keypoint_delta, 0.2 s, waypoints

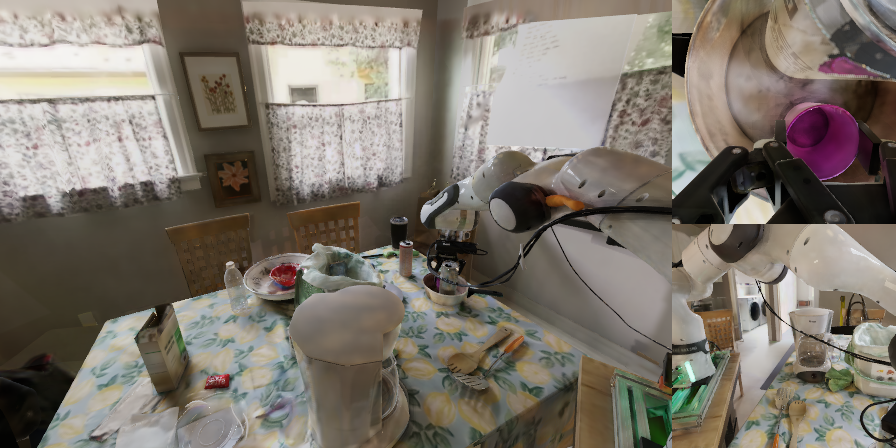R 378 619 914, -13 98 -16, -97 -9 21, 51. Camera 663, -2 36 93, 100 7 0

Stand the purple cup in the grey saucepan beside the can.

R499498499486499503514502497
